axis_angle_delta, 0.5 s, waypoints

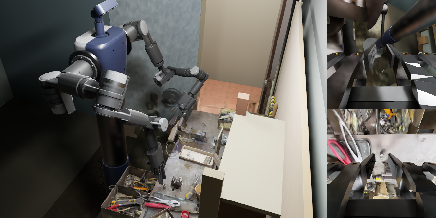R 436 -303 66, 21 1 -98, 0 100 1, 30. L 320 203 36, -45 -44 -78, -89 12 44, 25. Camera 782 -1242 1161, -28 78 -56, 94 34 0

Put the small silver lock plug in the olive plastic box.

right position: 0.8 0.1 -3.8; rotation: -0.37 0.79 -0.49 0.2; gripper: 3.0
left position: 0.0 0.0 0.0; gripper: 2.6
